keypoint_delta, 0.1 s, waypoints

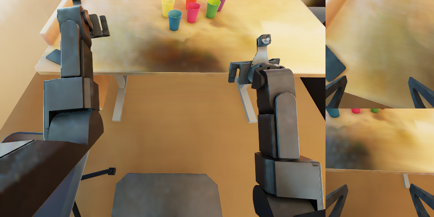R 297 381 383, 9 55 83, 99 -13 -2, 99. L -280 353 542, -17 69 71, 97 0 24, 99. Base. Camera 508, 0 87 49, 100 0 0

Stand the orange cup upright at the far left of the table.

R502494502 L497509512499504497500505495 B500500501
